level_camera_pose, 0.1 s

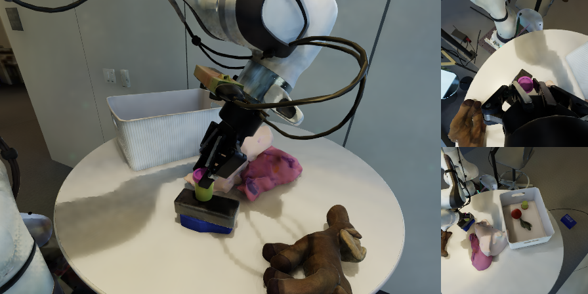R -29 237 354, -51 85 -13, -30 -3 95, 45. Camera 353, 1 44 90, 100 -3 0
R493559338449585487470497595045

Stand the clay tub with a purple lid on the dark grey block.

R495559336451586484469500595005
